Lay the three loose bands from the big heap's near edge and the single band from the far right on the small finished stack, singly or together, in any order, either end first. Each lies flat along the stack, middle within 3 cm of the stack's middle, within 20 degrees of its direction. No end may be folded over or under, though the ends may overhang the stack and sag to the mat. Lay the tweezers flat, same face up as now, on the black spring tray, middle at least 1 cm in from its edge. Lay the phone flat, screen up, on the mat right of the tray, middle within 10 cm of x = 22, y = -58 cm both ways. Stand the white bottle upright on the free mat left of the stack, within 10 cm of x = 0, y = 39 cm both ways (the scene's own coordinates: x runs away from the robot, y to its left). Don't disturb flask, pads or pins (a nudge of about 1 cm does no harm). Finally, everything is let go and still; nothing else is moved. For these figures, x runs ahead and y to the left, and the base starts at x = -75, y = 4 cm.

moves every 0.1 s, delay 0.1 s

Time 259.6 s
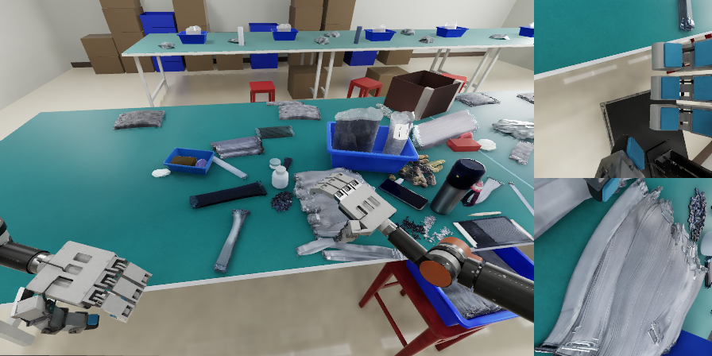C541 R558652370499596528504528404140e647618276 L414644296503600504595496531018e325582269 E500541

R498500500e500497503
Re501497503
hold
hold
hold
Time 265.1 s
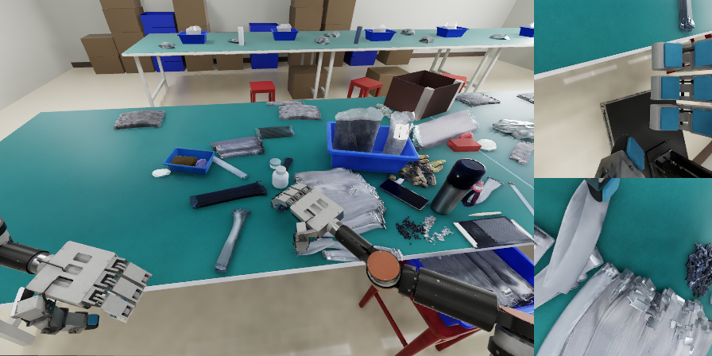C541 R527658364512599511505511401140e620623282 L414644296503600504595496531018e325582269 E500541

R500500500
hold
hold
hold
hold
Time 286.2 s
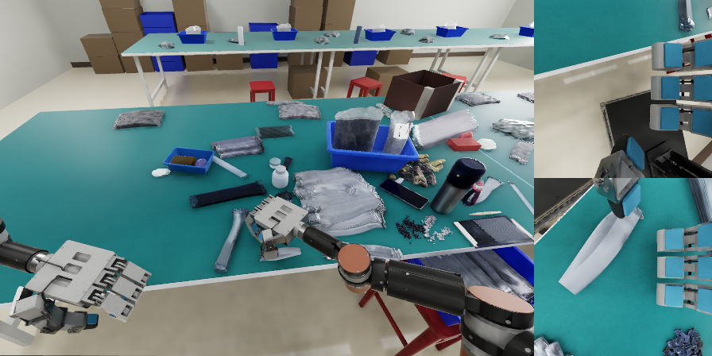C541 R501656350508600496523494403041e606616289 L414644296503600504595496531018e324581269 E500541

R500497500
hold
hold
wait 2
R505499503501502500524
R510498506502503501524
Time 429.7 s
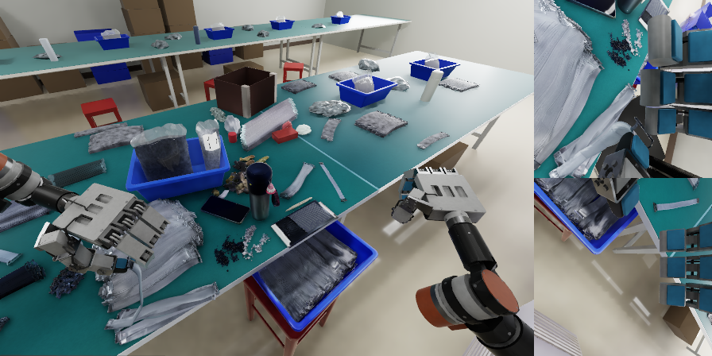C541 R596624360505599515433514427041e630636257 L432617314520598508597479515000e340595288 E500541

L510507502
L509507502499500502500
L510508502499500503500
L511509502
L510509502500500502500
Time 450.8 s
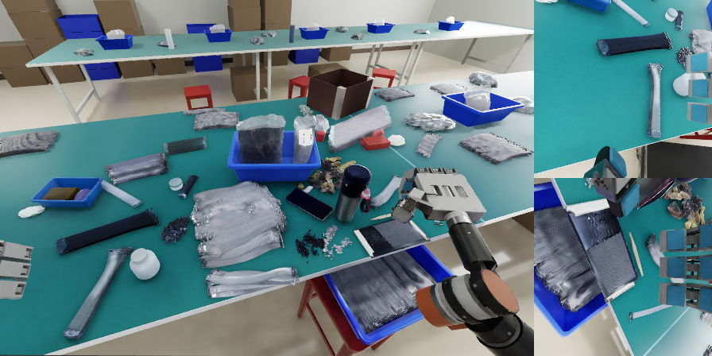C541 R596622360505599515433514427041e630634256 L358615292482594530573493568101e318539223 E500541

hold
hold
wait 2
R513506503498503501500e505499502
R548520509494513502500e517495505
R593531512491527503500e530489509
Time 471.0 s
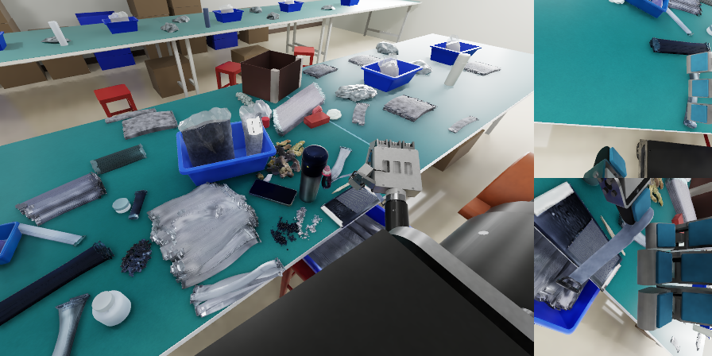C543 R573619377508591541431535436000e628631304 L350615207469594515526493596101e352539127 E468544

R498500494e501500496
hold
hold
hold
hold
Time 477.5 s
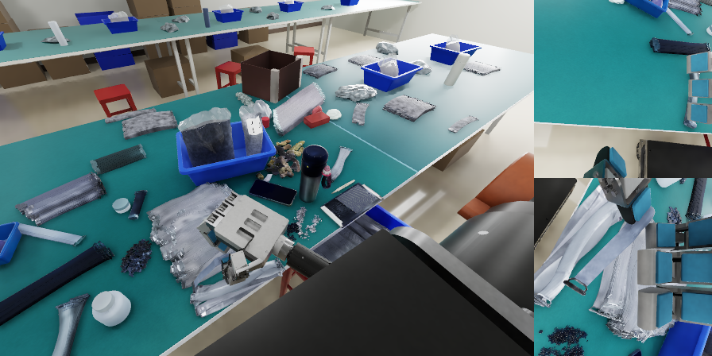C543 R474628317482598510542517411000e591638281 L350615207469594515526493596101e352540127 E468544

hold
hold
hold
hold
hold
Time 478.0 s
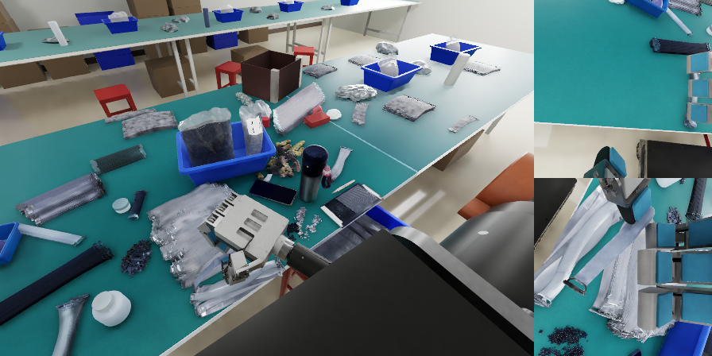C543 R474628317482598510542517411000e591638281 L350615207469594515526493596101e352540127 E468544

hold
hold
hold
hold
hold
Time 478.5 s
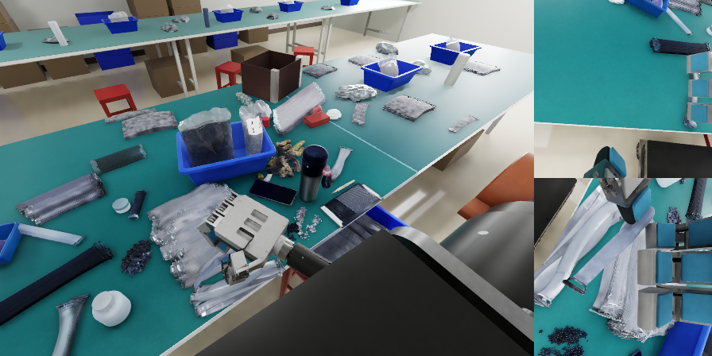C543 R474628317482598510542517411000e591638281 L350615207469594515526493596101e352540127 E468544

hold
hold
hold
hold
hold
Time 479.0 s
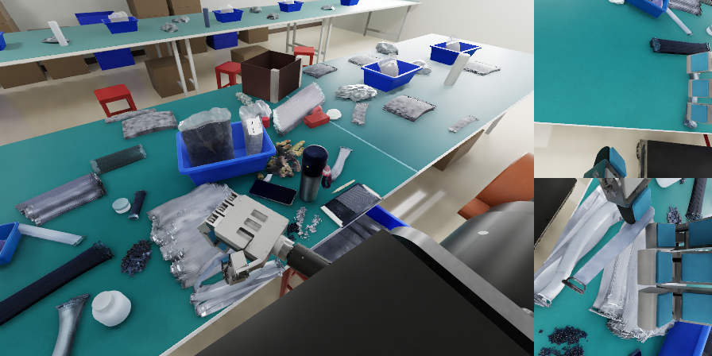C543 R474628317482598510542517411000e591638281 L350615207469594515526493596101e352540127 E468544

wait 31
R502506500499500498500
R504511500498500497500
R505513499498500497500
R505514500498500497500e506503514
R505514500498500497500e505503518
R503508501
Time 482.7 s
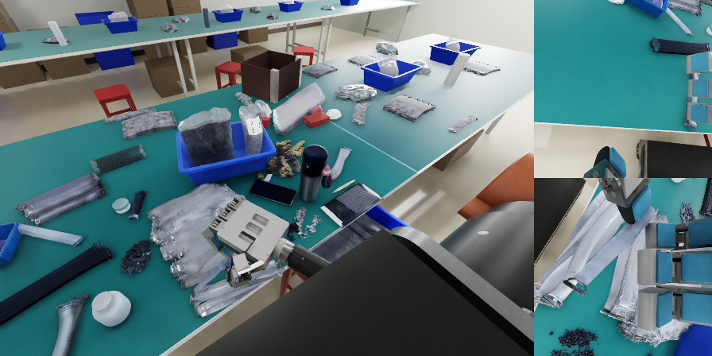C543 R476634317487599507542512410000e593638283 L350615207469594515526493596101e352540127 E468544

R504508501500500498500
R506511502499500498500
R507512503498500498500e507501510
R507512503499500497500e507501511
R507511503499500497500
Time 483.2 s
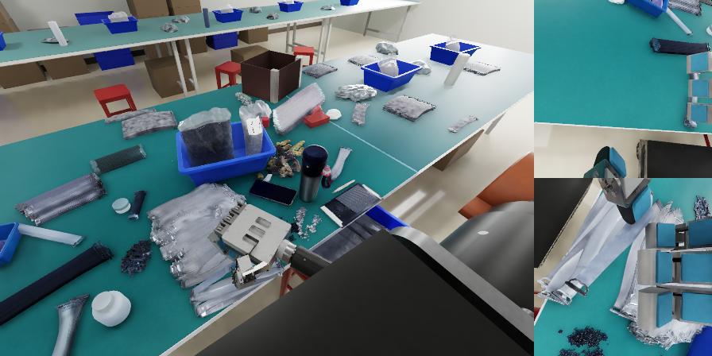C543 R479639318491599505543508410000e596639287 L350615207469594515526493596101e352540127 E468544

R505508502
R504509502499500499500
R505511503499500498500
R506511503499500497500
R506510502
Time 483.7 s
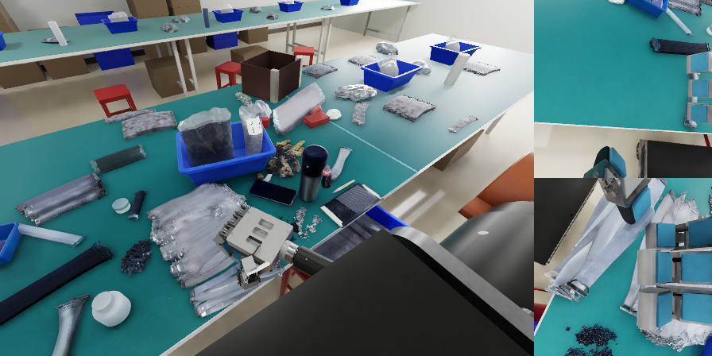C543 R482644319494600503543505410000e599639289 L350615207469594515526493596101e352540127 E468544

R505509502499500499500
R505509502499500498500
R504507501
R503507501499500499500
R502507501
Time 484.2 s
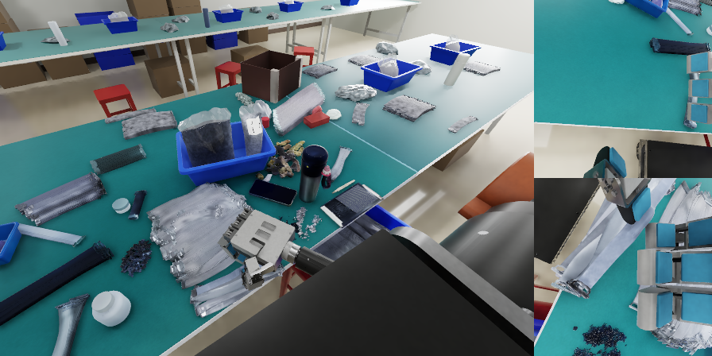C543 R484648320497600501543502410000e601639289 L350615207469594515526493596101e352540127 E468544

R502506501498500500500
R502506501
R502506501
R502505501499500499500
R502504501
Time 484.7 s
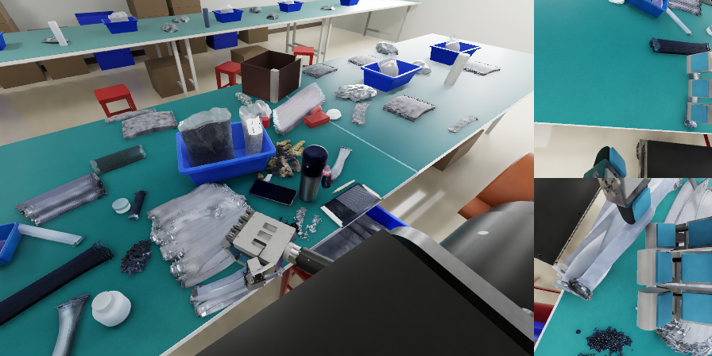C543 R485651320497600499543500410000e603638289 L350615207469594515526493596101e352540127 E468544

R501503501
R501504501
R501504500499499500500
R501503500
R501502501
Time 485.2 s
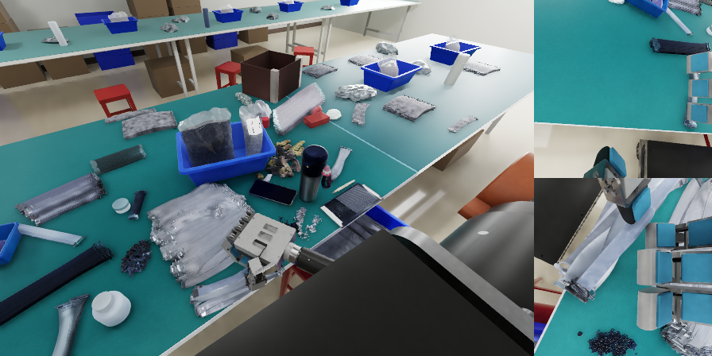C543 R486653320498600497544498410000e604638290 L350615207469594515526493596101e352540127 E468544

R501503501
R501503501
R501503500499500499500
R501503500
hold
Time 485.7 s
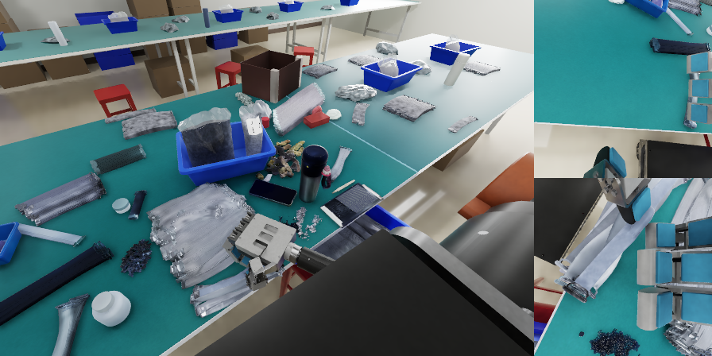C543 R486654321498600496544497410000e604638290 L350615207469594515526493596101e352540127 E468544

R501502501
R501503501
R501503500
R501503500499500500500
hold
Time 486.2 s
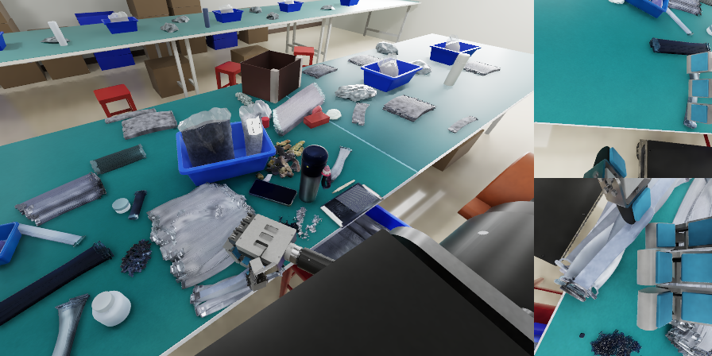C543 R487655321498600496544497410000e605638290 L350615207469594515526493596101e352540127 E468544

Re499500495
Re499500495
hold
hold
hold
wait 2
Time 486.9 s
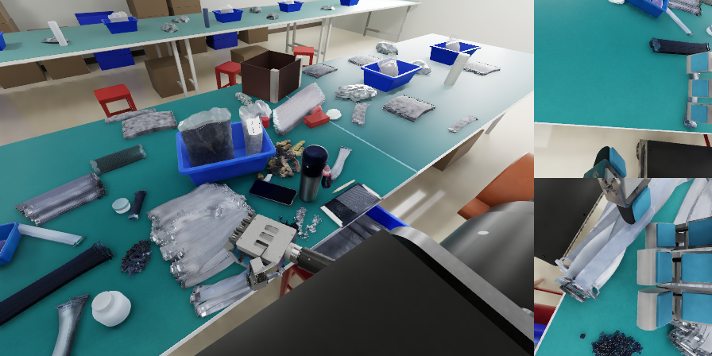C543 R487656321498600495544496410000e605638289 L350615207469594515526493596101e352540127 E468544

hold
hold
R500500500500500500526
R500500500500500500526
R500500500500500500515
hold
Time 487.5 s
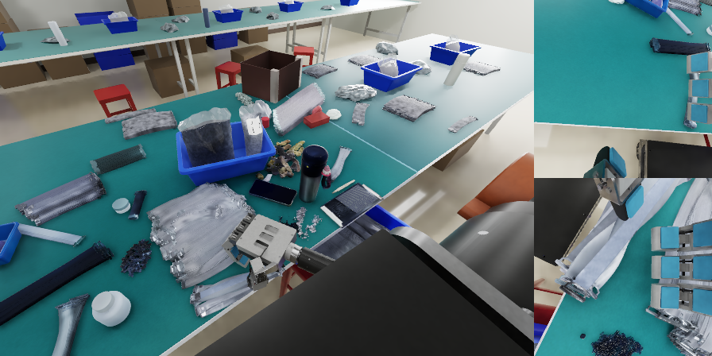C543 R487656321498600495544496410022e605638289 L350615207469594515526493596101e352540127 E468544

hold
hold
R500496500
R500492500
R499481500500500500518
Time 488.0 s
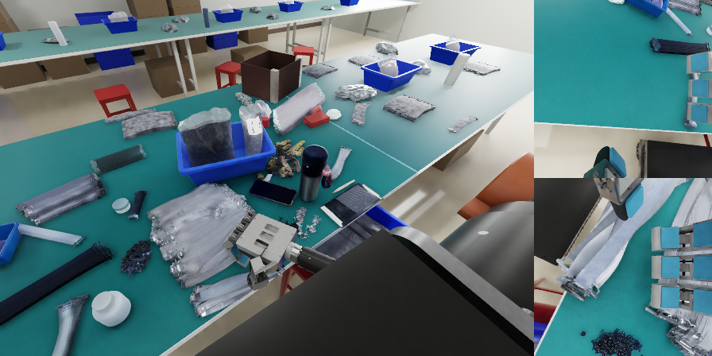C543 R487654321499600495544496410023e604638289 L350615207469594515526493596101e352540127 E468544

R499472500500500500518
R499469498499500501537
R499470499500500501530
R499478499500500501538
R499485499499500501527
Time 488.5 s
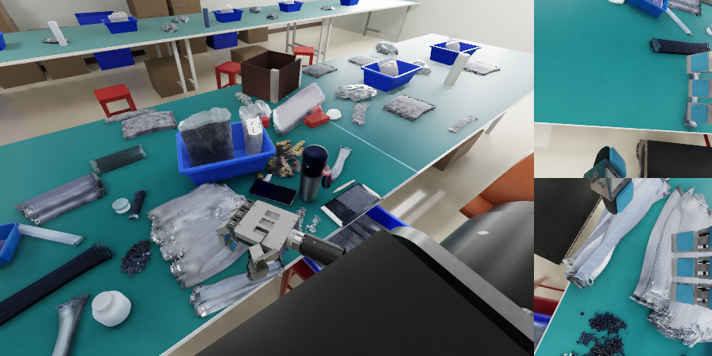C543 R487641321499600496544497410074e599639292 L350615207469594515526493596101e352540127 E468544

R499493500500500500512
R499498500
hold
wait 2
R500502506500502499500e498500502
R500507525502507497500e491501506
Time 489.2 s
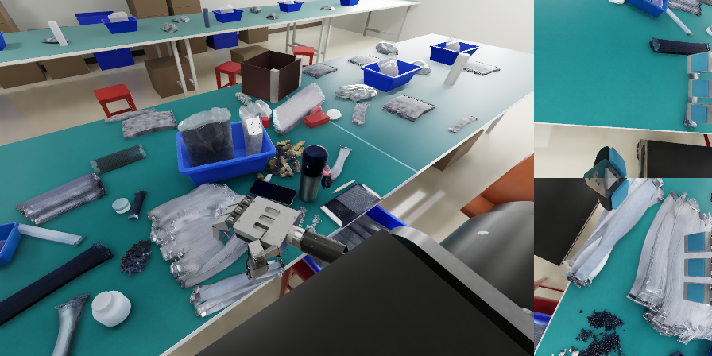C543 R487638321499600495543496410091e596639293 L350615207469594515526493596101e352540127 E468544

R501511548504515495500e482500510
R504512567504522493500e473499514
R508510578504527493500e467497517
R514506582504530494500e464495519
R520501579504531494500e462492519
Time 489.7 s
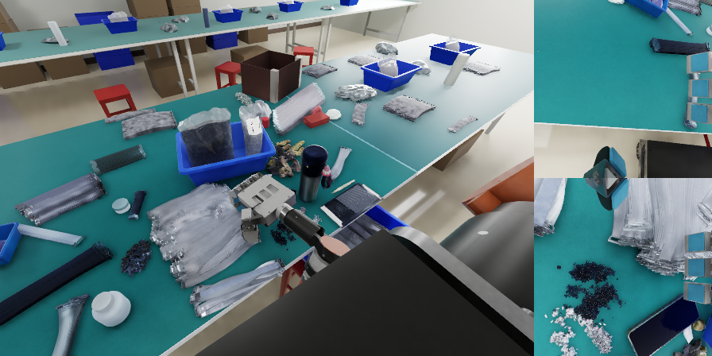C543 R490644353509600500506499400092e584638299 L350615207469594515526493596101e352540127 E468544

R523496570504531495500e461489518
R523493558503529496500e463487516
R522491545502526498500e467486514
R518491531502521499500e473487511
R513493520502515499500e480490508
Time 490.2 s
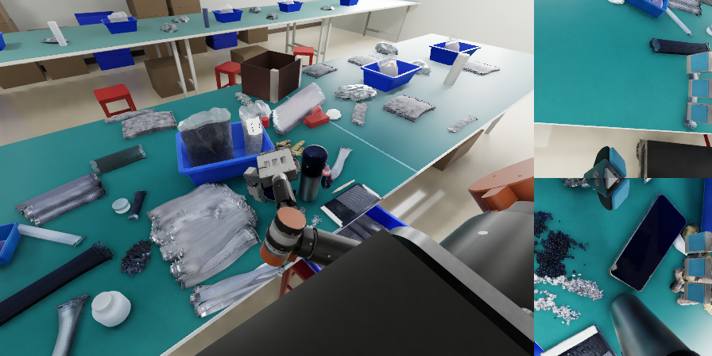C543 R503642385517599498454506411092e566632308 L350615207469594515526493596101e352540127 E468544

R507495511501509499500e488493505
R502498504500503499500e494497502
hold
hold
hold
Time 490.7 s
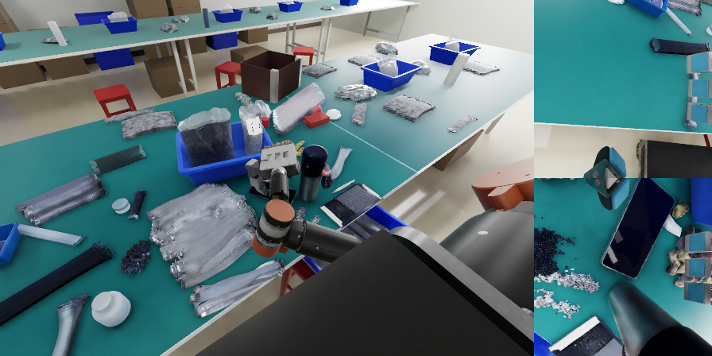C543 R505640389518598497445507417092e561630310 L350615207469594515526493596101e352540127 E468544

hold
R500509503500501501500e503502500
R501528509501502502500e509505501
R505543512501502502500e515507501
R506537509501501501500e513506500
R504516504e506503500
R502503500
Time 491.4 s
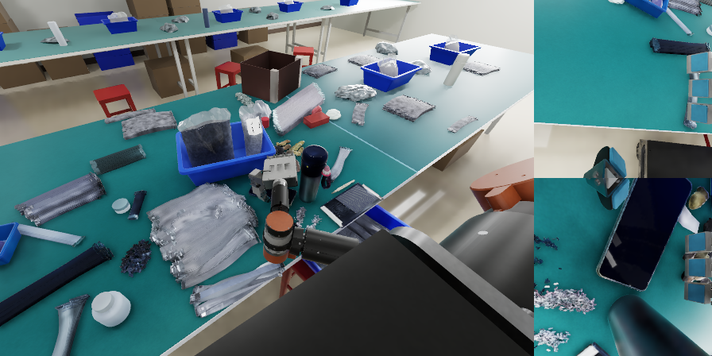C543 R506654393514599498442506419093e565631310 L350615207469594515526493596101e352540127 E468544

hold
hold
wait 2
R500502500
R500503500
R500503500
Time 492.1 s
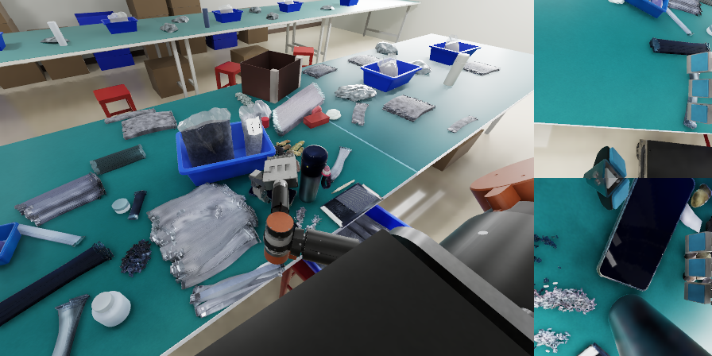C543 R506655393514599498442507419093e566632310 L350615207469594515526493596101e352540127 E468544

R500502500e505498513
R500502500e506498516
R500501502
R500502501
R500503500
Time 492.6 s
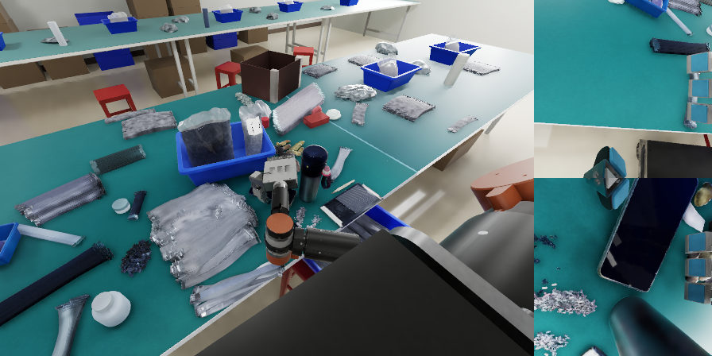C543 R506656393514599498442507419093e567631314 L350615207469594515526493596101e352540127 E468544

R500503500e504498510
R500503500e504497513
hold
hold
R500502500
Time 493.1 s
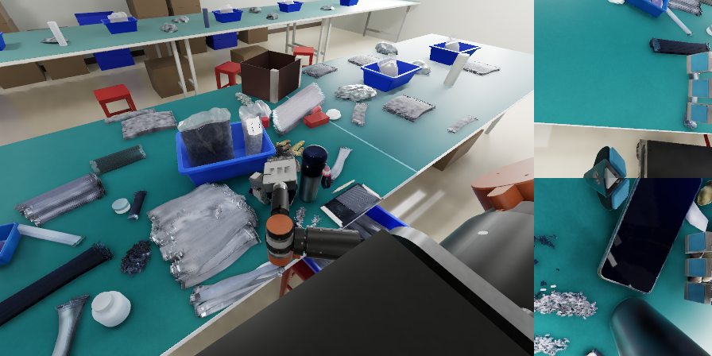C543 R506657393514599498442507419093e569630317 L350615207469594515526493596101e352540127 E468544

R500503500
R500502500e503497510
R500502500e503497512
hold
R500502500
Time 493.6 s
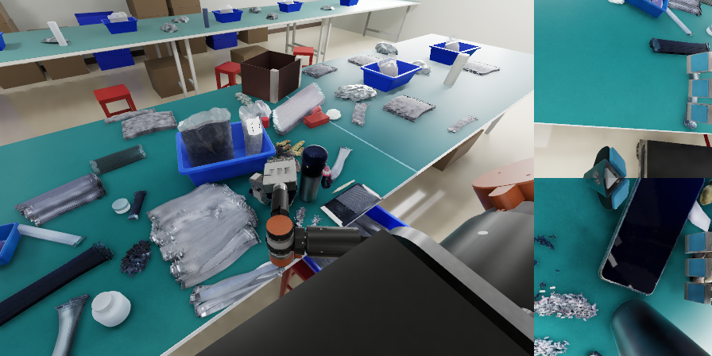C543 R506658393514599498442507419093e569630320 L350615207469594515526493596101e352540127 E468544

hold
R500502500
Re502497509
R500500500
R500500500
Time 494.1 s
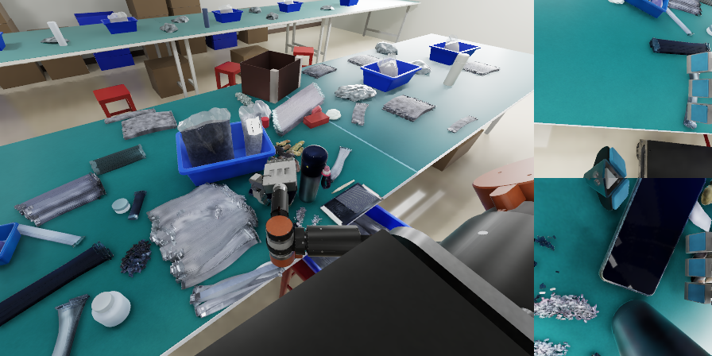C543 R506659393514599498442506419093e570629321 L350615207469594515526493596101e352540127 E468544

hold
hold
R501501502500500500485
R502501503500500500485
R501501502500500500476
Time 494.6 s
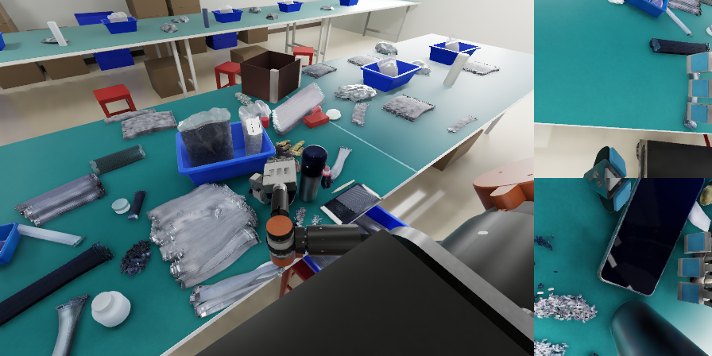C543 R506659394514599499443507418080e570629322 L350615207469594515526493596101e352540127 E468544

R501501501500500500477
hold
R501501500499500500506
hold
hold
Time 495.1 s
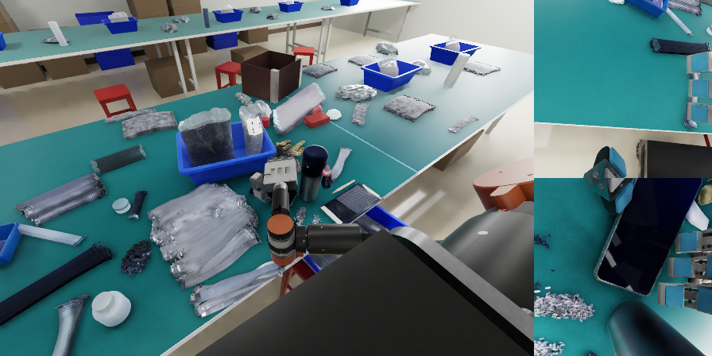C543 R507658394514599498443507418059e570629322 L350615207469594515526493596101e352540127 E468544

hold
hold
R500499500
R500496500
R499491498
R499487497
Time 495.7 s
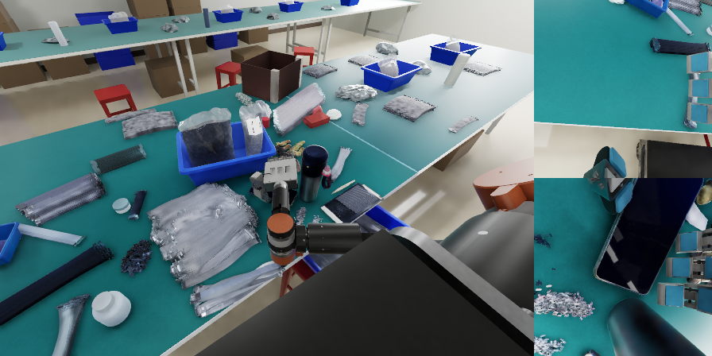C543 R507657394514599498443507418056e570629323 L350615207469594515526493596101e352540127 E468544

R499479495e498495510
R498472494e496493512
R498465495
R498463495
R498478498
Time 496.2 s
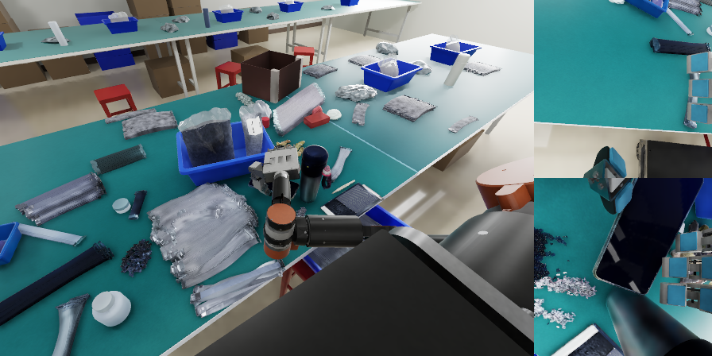C543 R507643391515599498442507418056e568626326 L350615207469594515526493596101e352540127 E468544

R498494500
R500500500
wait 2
R498499498
R496498496
R495498496
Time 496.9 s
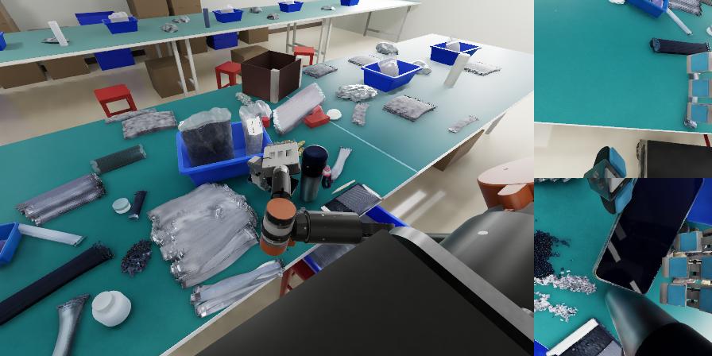C543 R506639391514599498442506418056e567625327 L350615207469594515526493596101e352540127 E468544

R495498497
R496498497e497494508
R497498497e498494510
R498497499
R497499498
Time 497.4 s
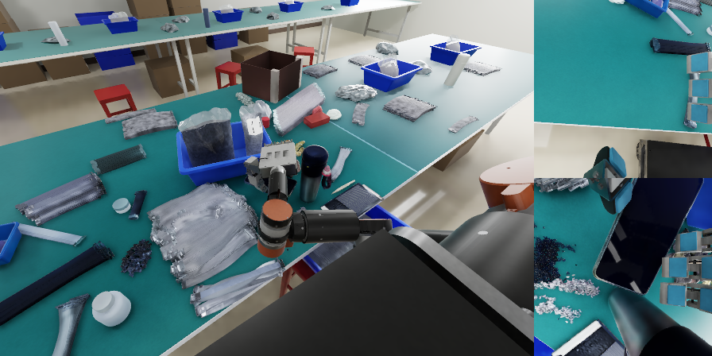C543 R504638389514599498442506418056e565623329 L350615207469594515526493596101e352540127 E468544

R497499498
R498499498
R498499499e499495508
R498499499e499494509
R499498499
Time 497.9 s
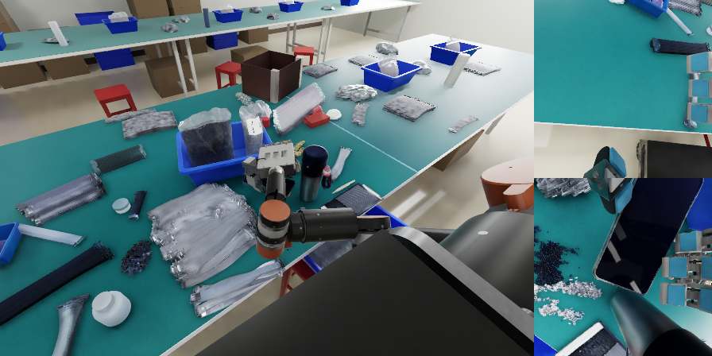C543 R503638388514599498442506418056e564622330 L350615207469594515526493596101e352540127 E468544

R498499498
R498499499
R498499499
R498499499e498495507
R498499498e499494508
